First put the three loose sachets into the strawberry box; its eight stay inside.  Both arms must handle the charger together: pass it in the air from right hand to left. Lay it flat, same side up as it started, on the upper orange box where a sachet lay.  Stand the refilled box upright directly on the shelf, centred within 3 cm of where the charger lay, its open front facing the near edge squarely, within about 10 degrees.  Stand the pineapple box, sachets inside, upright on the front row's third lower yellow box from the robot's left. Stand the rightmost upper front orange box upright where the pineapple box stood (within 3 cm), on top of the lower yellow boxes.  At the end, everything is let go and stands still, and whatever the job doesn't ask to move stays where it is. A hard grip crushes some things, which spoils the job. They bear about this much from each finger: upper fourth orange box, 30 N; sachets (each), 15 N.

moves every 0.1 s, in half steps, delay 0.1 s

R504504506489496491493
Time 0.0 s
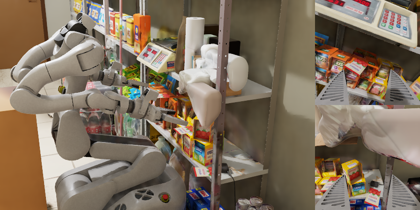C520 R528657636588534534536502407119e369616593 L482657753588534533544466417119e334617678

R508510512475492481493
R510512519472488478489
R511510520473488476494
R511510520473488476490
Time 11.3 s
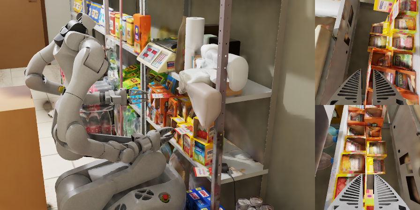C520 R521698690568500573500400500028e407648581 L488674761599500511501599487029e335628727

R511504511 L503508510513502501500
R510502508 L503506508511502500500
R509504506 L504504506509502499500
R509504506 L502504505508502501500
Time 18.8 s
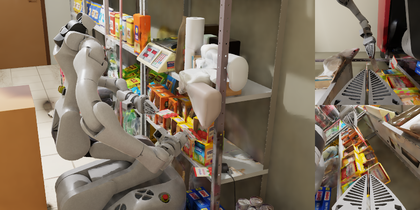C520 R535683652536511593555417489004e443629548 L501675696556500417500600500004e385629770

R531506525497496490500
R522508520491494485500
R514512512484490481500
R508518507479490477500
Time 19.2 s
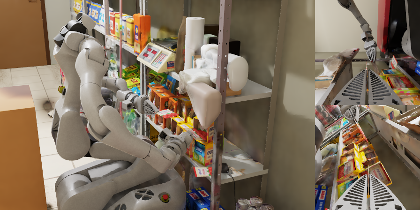C520 R539686656532514594548412497004e448633551 L501675696556500417500600500004e385629770

R511514504480490475500
R509512504479490477500
R511512504477488476500
R509514504478488474500
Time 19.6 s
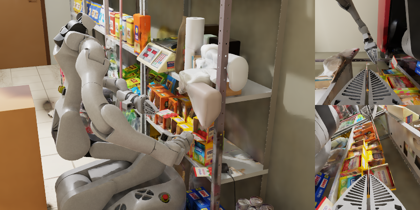C520 R539690657527524593532406514004e450632551 L501675696556500417500600500004e385629770

R510514502484492481500
R509510504492496488500
R515478510503500488516
R519448516510500487516
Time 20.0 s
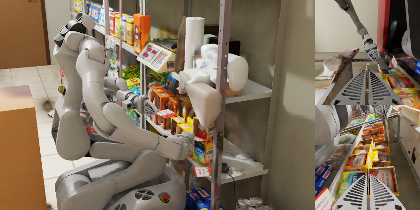C520 R541690658526526593521405521010e452631551 L501675696556500417500600500004e385629770

R524438520514500486524
R523444522514500486517
R524448527514502486524
R523454529514500486517
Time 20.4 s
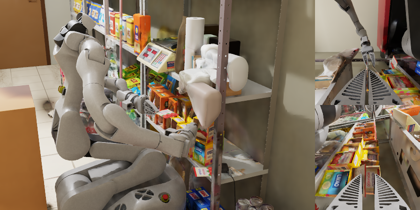C520 R546678662528515595512401512041e454634553 L501675696556500417500600500004e385629770

R527466530514500486508
R530476527514502486500
R528484526510500491500
R527490524
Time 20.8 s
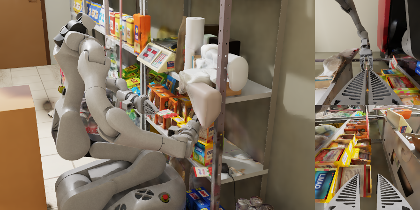C520 R551674667529504596504400503048e456638558 L501675696556500417500600500004e385629770

R522490522
R509496515
R508498512
R508502512
